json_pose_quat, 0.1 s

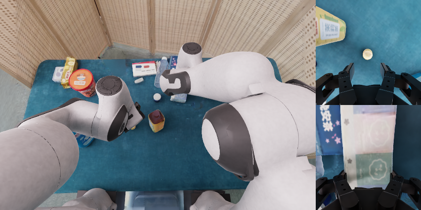R 565 -127 29, 0 0 -100, -21 -98 0, 67. L 360 121 119, 0 0 -100, -66 75 0, 51. Camera 147 -11 849, 37 0 -93, 2 -100 1
{"right": {"position": [0.565, -0.127, 0.029], "rotation": [0.000, -0.994, 0.108, 0.000], "gripper": 0.067}, "left": {"position": [0.360, 0.121, 0.119], "rotation": [0.001, -0.353, 0.936, -0.001], "gripper": 0.051}}

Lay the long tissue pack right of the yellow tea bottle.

{"right": {"position": [0.565, -0.127, 0.052], "rotation": [0.000, -0.994, 0.110, 0.000], "gripper": 0.028}, "left": {"rotation": [0.002, -0.352, 0.936, 0.000]}}
